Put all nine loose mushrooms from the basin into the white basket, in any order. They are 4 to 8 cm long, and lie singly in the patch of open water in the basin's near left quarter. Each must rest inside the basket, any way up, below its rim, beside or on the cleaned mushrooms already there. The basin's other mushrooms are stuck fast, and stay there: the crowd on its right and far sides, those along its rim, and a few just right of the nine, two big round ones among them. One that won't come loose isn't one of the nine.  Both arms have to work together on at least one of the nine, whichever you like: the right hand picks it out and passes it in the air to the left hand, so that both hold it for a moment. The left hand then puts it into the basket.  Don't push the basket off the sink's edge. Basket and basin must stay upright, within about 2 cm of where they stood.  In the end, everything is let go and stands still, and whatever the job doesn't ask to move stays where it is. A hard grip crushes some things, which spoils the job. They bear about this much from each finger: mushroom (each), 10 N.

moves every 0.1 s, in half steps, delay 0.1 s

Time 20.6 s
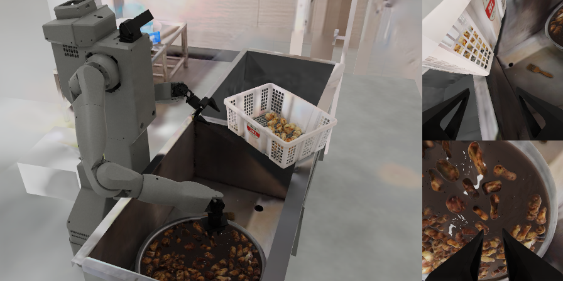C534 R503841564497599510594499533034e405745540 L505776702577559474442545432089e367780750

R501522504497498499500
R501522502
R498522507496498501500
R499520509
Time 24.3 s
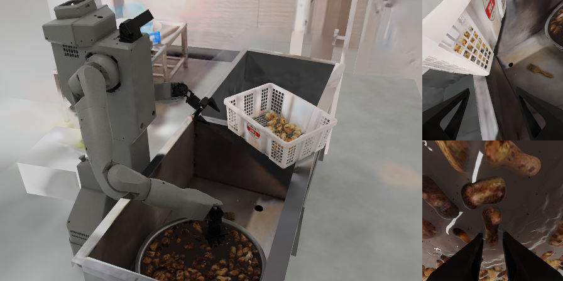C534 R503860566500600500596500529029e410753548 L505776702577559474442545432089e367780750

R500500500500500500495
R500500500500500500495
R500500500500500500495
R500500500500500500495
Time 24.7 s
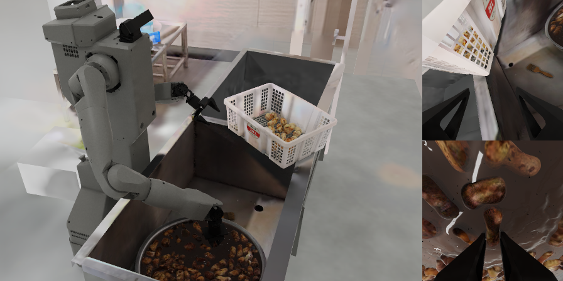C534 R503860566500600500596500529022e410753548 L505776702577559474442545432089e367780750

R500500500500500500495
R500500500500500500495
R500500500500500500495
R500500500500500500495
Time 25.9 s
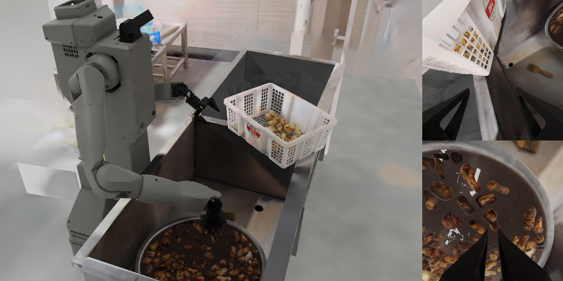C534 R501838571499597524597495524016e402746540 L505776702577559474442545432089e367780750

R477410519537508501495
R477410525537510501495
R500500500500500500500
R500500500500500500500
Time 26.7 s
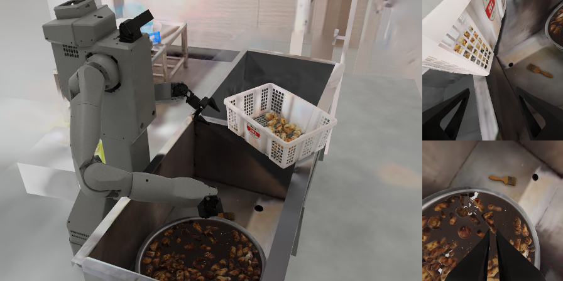C534 R498824578499590544598492519011e397742536 L505776702577559474442545432089e367780750

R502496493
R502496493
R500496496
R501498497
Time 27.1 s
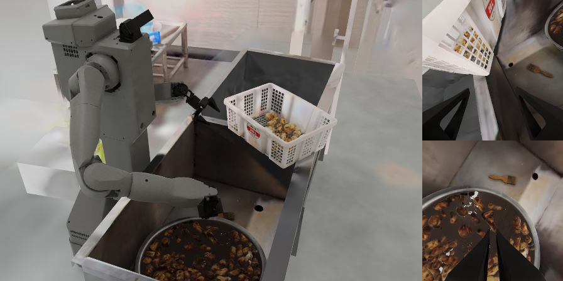C534 R498824577500590544598492518011e397742536 L505776702577559474442545432089e367780750

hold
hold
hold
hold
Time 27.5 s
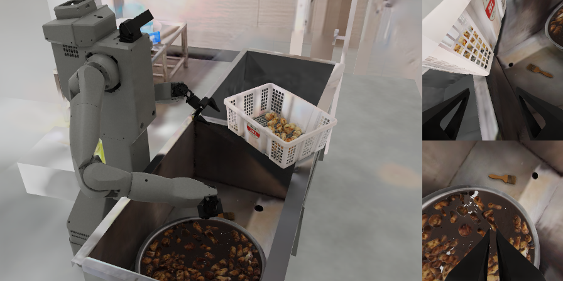C534 R498824576500590544598492518011e396741535 L505776702577559474442545432089e367780750

hold
R504508494496494500526
R507518489490486497526
R512528487483478495515
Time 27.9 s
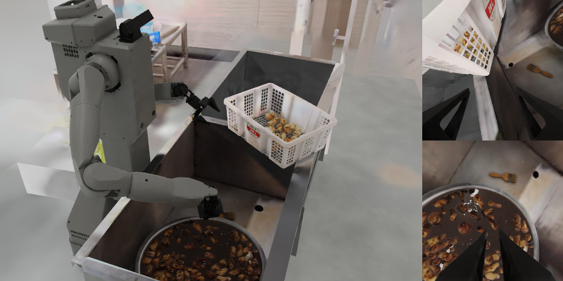C534 R499825573500592540597491522035e398742536 L505776702577559474442545432089e367780750

R514538491481474494500
R515542494481472494500
R512542493479472495500
R511544494478472493500
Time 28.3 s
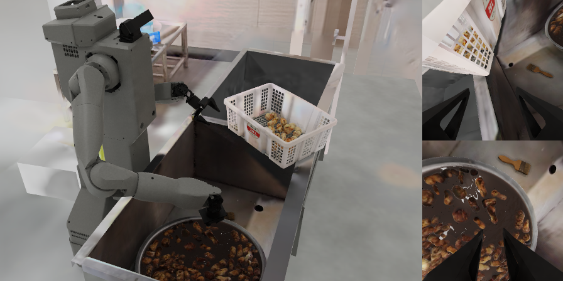C534 R501833570496597524591493542036e402743538 L505776702577559474442545432089e367780750

R510544498478472493500
R506542500481476494500
R505536502486480497500
R505528502489482498500
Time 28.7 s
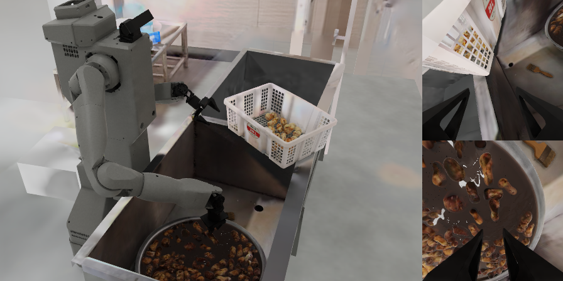C534 R503841569498600509582496558036e406745540 L505776702577559474442545432089e367780750

R503524501490486497500
R501520504493490498500
R499518503496492500500
R499518503496492500500
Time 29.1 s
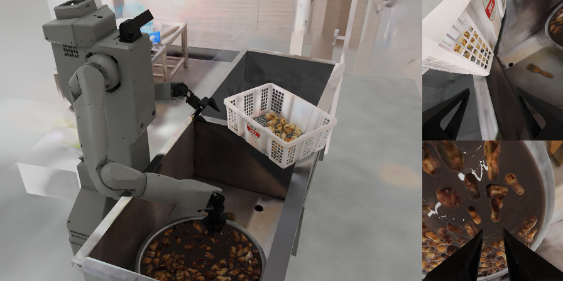C534 R503845568499600503577499564036e408746542 L505776702577559474442545432089e367780750

R499518503495492498500
R500518504494492500500
R498514505496494501500
R498508507
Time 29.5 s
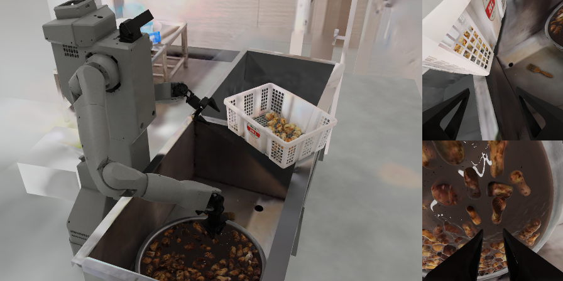C534 R503848568500600499574500567036e409746543 L505776702577559474442545432089e367780750

R499502503
hold
hold
R498502501
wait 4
R504510505506502504500
R508518510512504510500
R507528514518506515500
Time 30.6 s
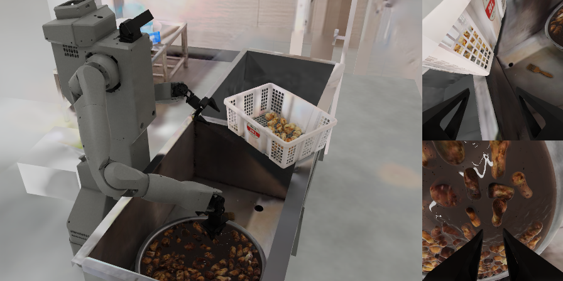C534 R503850569496600503574501567036e411748544 L505776702577559474442545432089e367780750

R506530517521506516500
R505526513517506513500
R503520509512504509500
R501516508508502505500
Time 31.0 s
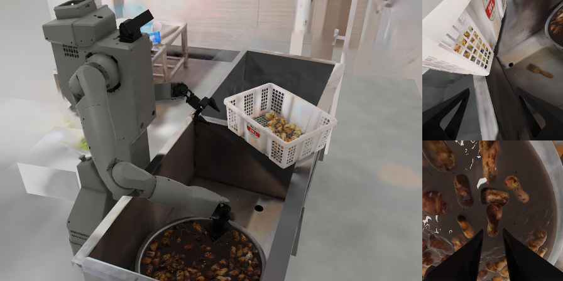C534 R504855571488598515576499565036e416751549 L505776702577559474442545432089e367780750

R496516508507502506500
R496516506507502506500
R498514507506502504500
R498514507506502504500
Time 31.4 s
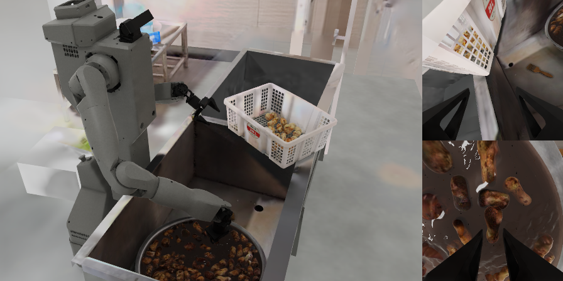C534 R504858571484597519577500564036e418752552 L505776702577559474442545432089e367780750

R498510507506502504500
R500506506
R501500504
hold
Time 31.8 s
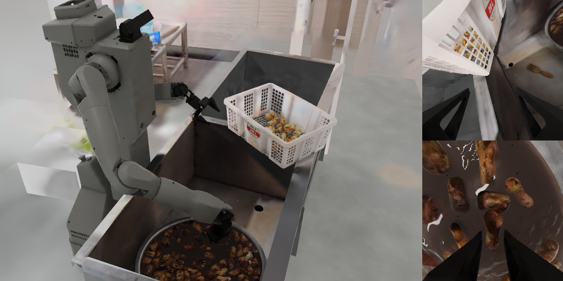C534 R504860572482596521577500564036e419753553 L505776702577559474442545432089e367780750

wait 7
R500500500500500500495
R500500500500500500495
R500500500500500500495
R500500500500500500495
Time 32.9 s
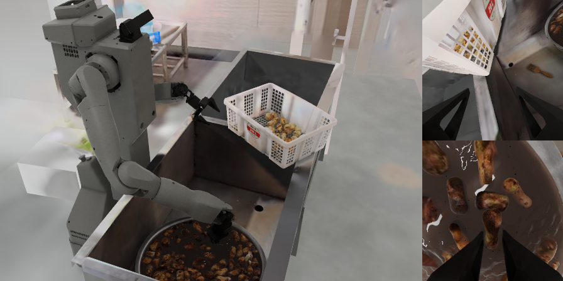C534 R504859572483596522577500564031e419753553 L505776702577559474442545432089e367780750

R502500499500500500495
R500500500500500500495
R500500500499500498495
R502500499499500498495
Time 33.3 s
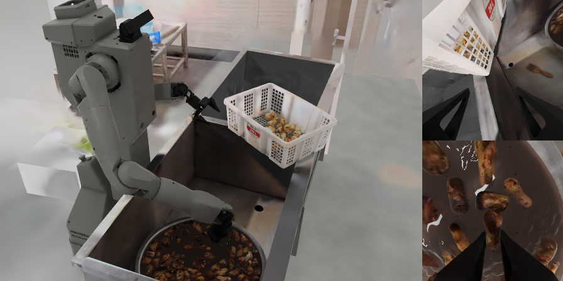C534 R504859572483596522577500564022e419753553 L505776702577559474442545432089e367780750

R500500500500500500495
R500500500500500500495
R500500500500500500495
R500500500500500500495
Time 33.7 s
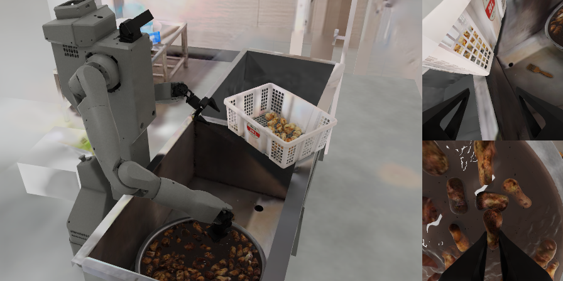C534 R504859573483596522577500564018e419753553 L505776702577559474442545432089e367780750

R500500500500500500495
R500494500500500500508
R500490500
R502482499
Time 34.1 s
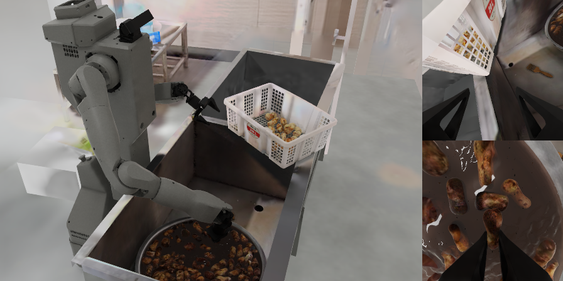C534 R504859573483596522577499564018e419753553 L505776702577559474442545432089e367780750

R501474497
R500466496
R504460494
R504474494
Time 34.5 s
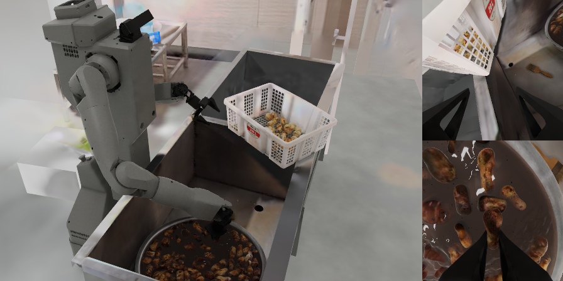C534 R503854573482596522577500564018e417751551 L505776702577559474442545432089e367780750

R502490495
hold
hold
hold
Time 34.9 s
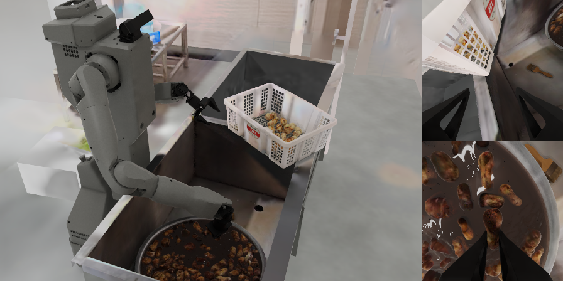C534 R504852573483596522577499564018e417750549 L505776702577559474442545432089e367780750

R498488501503504501500
R498474501508506504500
R496452501516508503500
R494436502521512505500
R489418506525516506500
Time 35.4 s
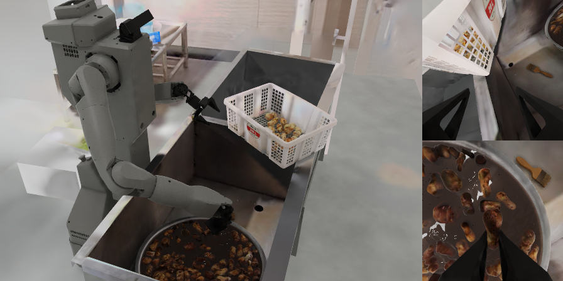C534 R502844575481592533581495558018e414748546 L505776702577559474442545432089e367780750

R484410510528518507500
R480406516531518508500
R476410515531518508500
R475410520531518508500
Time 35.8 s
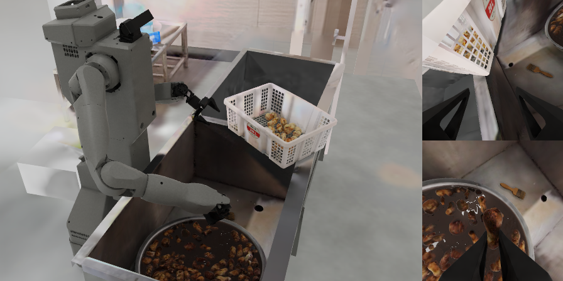C534 R499825580482581556588488545018e407743540 L505776702577559474442545432089e367780750

R471412519531518508500
R470416522531518508500
R470416522531518508500
R470414524531516508500
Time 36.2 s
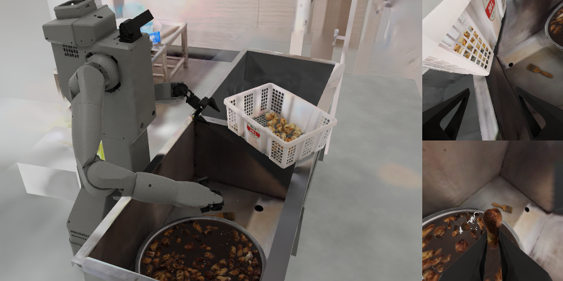C534 R494806585487565575594485530018e398739535 L505776702577559474442545432089e367780750

R471414526531516508500
R471414526531518510500
R471414526531518510500
R471416526531518508500
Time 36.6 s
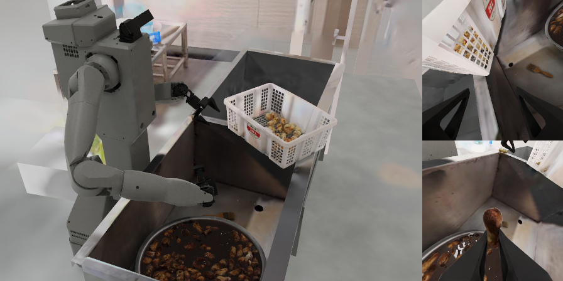C534 R489788592493544589598486515018e389735530 L505776702577559474442545432089e367780750

R473416525531518508500
R474414527531518510500
R474414527531518510500
R476414528531518508500
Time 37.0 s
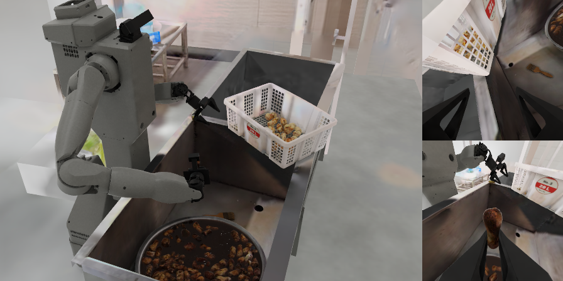C534 R484769598504521598600491498018e379730527 L505776702577559474442545432089e367780750

R478414527531518508500
R481420524527516509500
R484428521524514508500
R491460510514508503500
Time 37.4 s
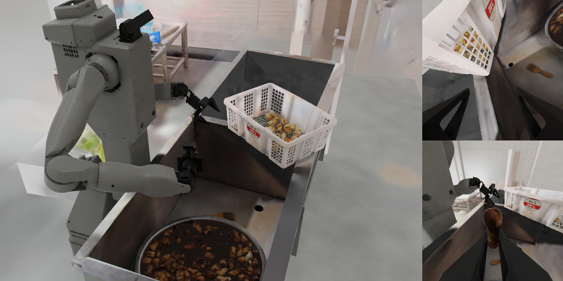C534 R481752603515501599599498485018e371726526 L505776702577559474442545432089e367780750

R494490502
hold
hold
hold
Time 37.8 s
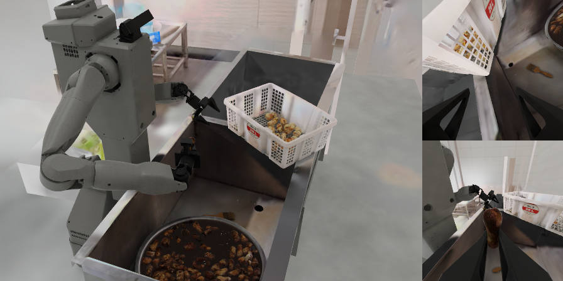C534 R480750604516499599599499484018e369725525 L505776702577559474442545432089e368780750

hold
L501500497e502500499
L502496493497502499500e504502500
L505492485496504500500e510504503
L508488476495506498500e518508504
L512482468494508496500e525510506
L510480458490510497500e529512509
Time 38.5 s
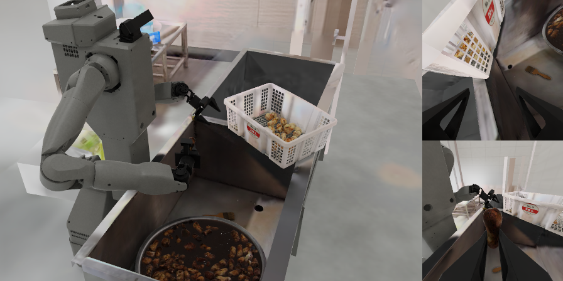C534 R480750604516499599599499484018e369725525 L506773698576557470441543432089e370781750

L513478455490512495500e535512508
L514474450489512493500e540514511
L514470446489514493500e545514511
L511466438487518494500e551516511
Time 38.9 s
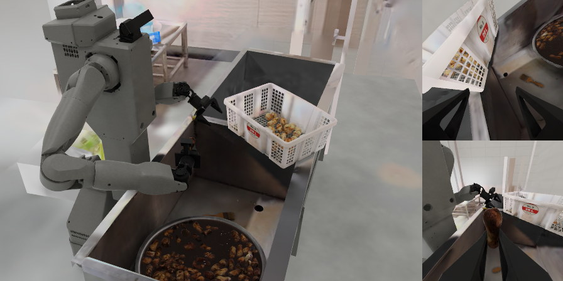C534 R480750604516499599599499484018e369725525 L508769688575552458436539434089e377784752

L513460436487518494500e557516511
L507460433485520495500e560514512
L507458433485520493500e562514513
L505456432486520492500e567512514
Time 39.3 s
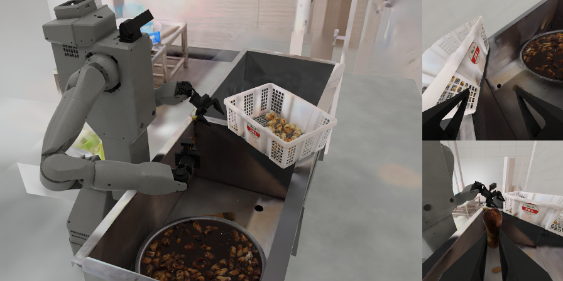C534 R480750604516499599599499484018e369725525 L509761674569544443428535440089e388787754

L500454430487522494500e573510514
L498452430487522494500e578510514
L497452433487522494500e578506516
L490452433488524496500e580504515
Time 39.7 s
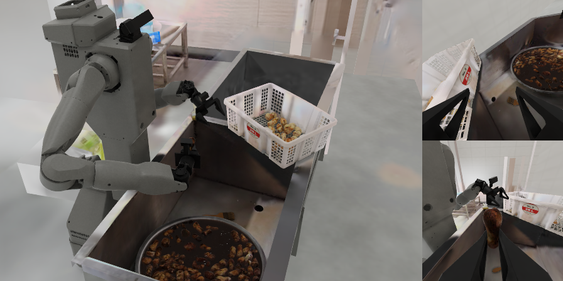C534 R480750604516499599599499484018e369725525 L507752659560536428420530449089e402788757

L488452438490524495500e583500516
L486454439490524495500e583496516
L483458442490526497500e583492518
L481460447490524497500e583490518
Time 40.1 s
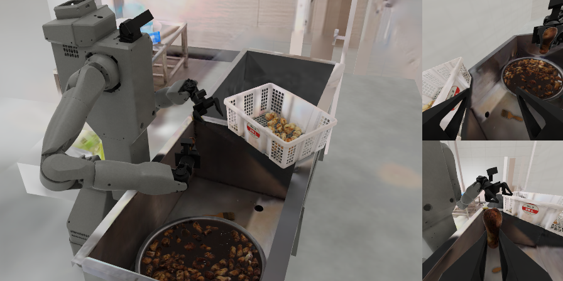C534 R480750604516499599599499484018e369725525 L502744646545529416411527462089e417788759

L480460452492524496500e583486518
L477466455496524500500e583482518
L478468459496522500500e585478518
L479470465496522500500e582476519
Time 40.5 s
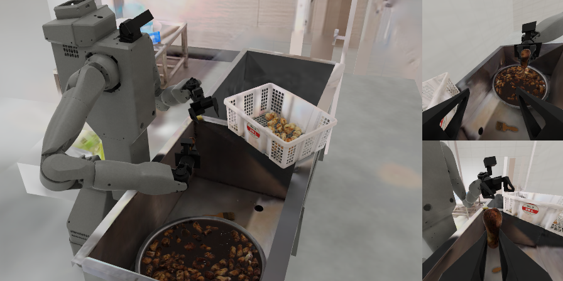C534 R480750604516499599599499484018e369725525 L496737636529524407406525477089e433785763

L478474470498520501500e579472518
L480478473501520502500e579470518
L481480477501520502500e577466519
L487482481501516502500e571464519
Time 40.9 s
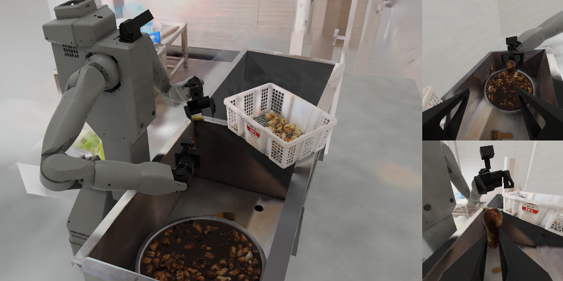C534 R480750604516499599599499484018e369725525 L490733630513523404403521492089e447779766

L488486485501514504500e569462519
L487488488504514505500e564460519
L491488493503514503500e563458520
L496490495503512503500e556458520
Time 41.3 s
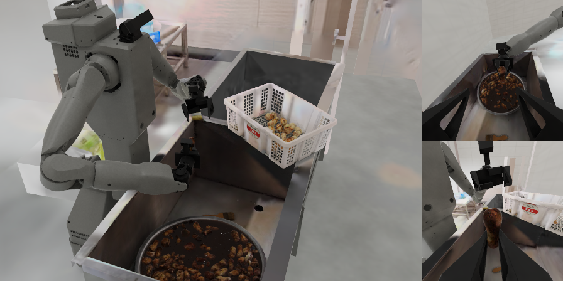C534 R480750604516499599599499484018e369725525 L485730627501525403401517503089e459772770

L497494499504510505500e552458519
L500494500506508504500e549458518
L501494502506506504500e545458518
L503494503506506504500e542458516
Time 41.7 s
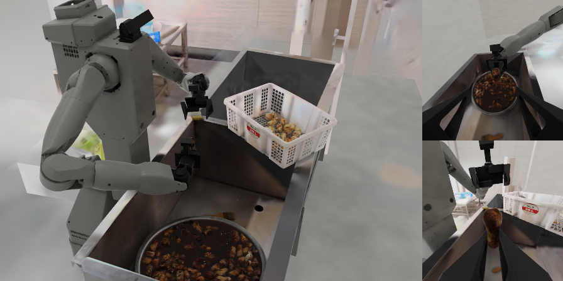C534 R480750604516499599599499484018e369725525 L484729626493528404401512511089e469764773

L503496503504506505500e539460518
L508496504504504505500e533462515
L508496505506502504500e529464515
L508496505506502504500e526466514
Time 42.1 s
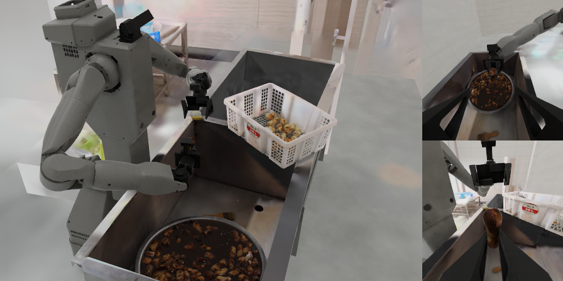C534 R480750604516499599599499484018e369725525 L483729627487530406401506515089e475757776

L508496505e522468513
L510498505503500503500e517472513
L508500505e515476512
L508498505503500503500e512480509
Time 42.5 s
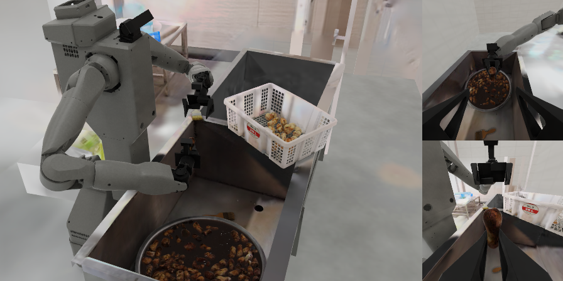C534 R480750604516499599599499484018e369725525 L484729628485532406401503517089e479752778

L508498504e511484507
L507498502e508486505
L505500502e506492504
L503500503e503496501
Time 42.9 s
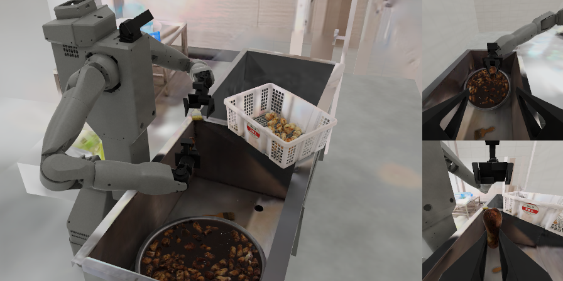C534 R480750604516499599599499484018e369725525 L484729628485533407401502517089e480750779

hold
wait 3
L498504490501500502495
L498508482501500502495
L495516463501502502495
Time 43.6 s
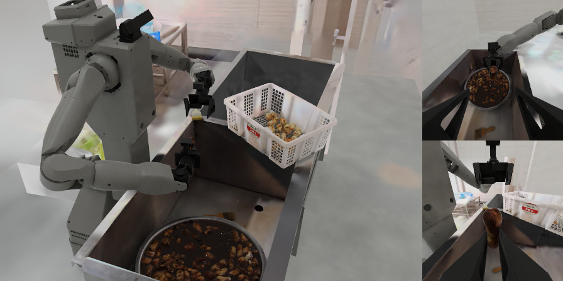C534 R480750604516499599599499484018e369725525 L485729627485533407401501516084e481750778

L491520452500502500495e521512458
L492522443500500500495e523512451
L494516443497500499495
L494516438497500499495
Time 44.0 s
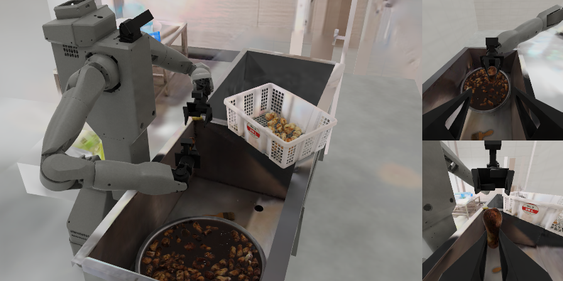C534 R480750604516499599599499484018e369725525 L483736618484534407401500517078e484753770

L492518437497502499495
L490510461500502500495e517502466
L494506466500500500495e518496472
L498506467499500498495
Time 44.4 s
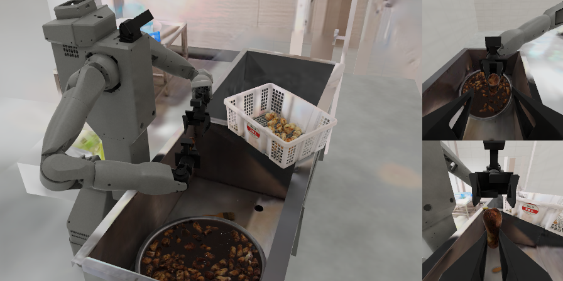C534 R480750604516499599599499484018e369725525 L481739609484534408402500517070e486757761

L500508464497500499495
L495504474498502501495
L492504479500502500495
L497504480500500500495e513492484
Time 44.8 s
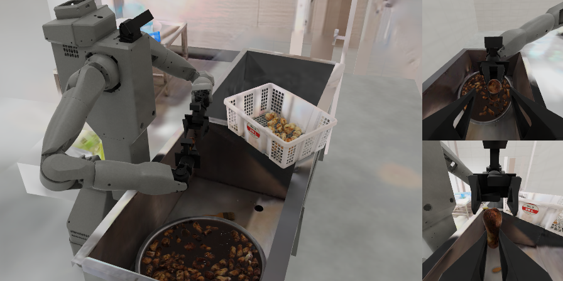C534 R480750604516499599599499484018e369725525 L481741604484534407402500517063e487757757

L497504480500500500495e514490486
L496500482500500500495
L498500484499500498495
L496502484500502500495
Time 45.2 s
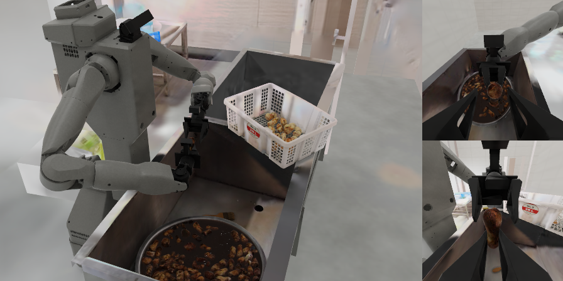C534 R480750604516499599599499484018e369725525 L481742600485534407401501516055e489756755

L498502484500502500495
L496502489498500501495
L495500493498500501495
L497500497500500500495e509490501
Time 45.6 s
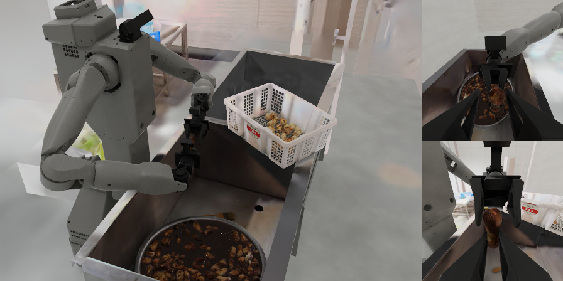C534 R480750604516499599599499484018e369725525 L481742598485533407401501517048e489757753

L497500499500500500495e509490501
L497496499500502500495
L504494500
hold
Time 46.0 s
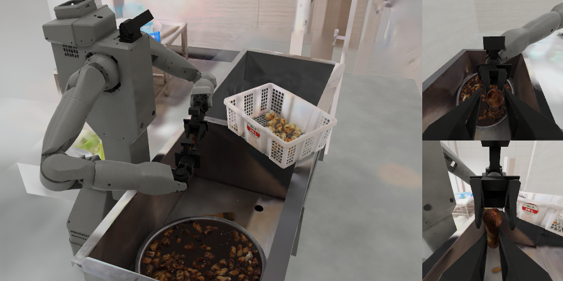C534 R480750604516499599599499484018e369725525 L481741598485533407401501516042e490756753

L498502501
L498502501
hold
hold
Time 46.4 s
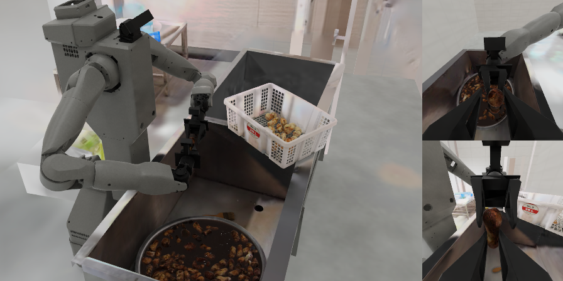C534 R480750604516499599599499484018e369725525 L481742598485533407401501517042e490756753

L494500500500500500495
L488500502500500500495
L492502501500500500495
L496500500500500500495
L500502500500500500495
